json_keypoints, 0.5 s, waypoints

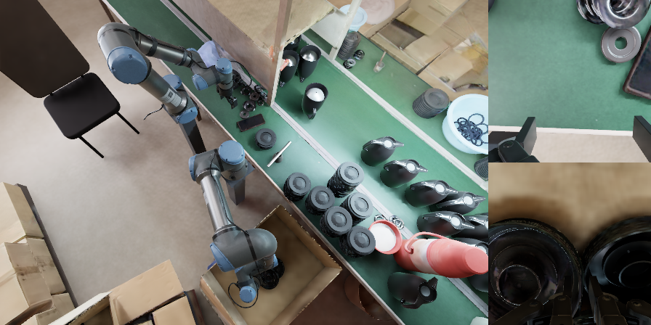R -234 -761 -268, 37 4 -93, -16 99 -2, 18. L 219 71 130, 0 0 -100, 6 -100 0, 87. Camera -242 -622 1361, 23 27 -94, 76 -65 0
{"right": {"points": [-278.6, -765.0, -157.0, -231.2, -779.4, -268.0, -237.3, -741.8, -268.9]}, "left": {"points": [219.2, 71.3, 249.8, 222.1, 17.6, 130.0, 216.0, 124.5, 129.7]}}

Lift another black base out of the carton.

{"right": {"points": [-277.2, -765.1, -160.7, -229.8, -779.9, -271.6, -235.9, -742.1, -272.6]}, "left": {"points": [219.2, 71.0, 249.5, 222.2, 17.5, 129.5, 216.0, 124.3, 129.4]}}
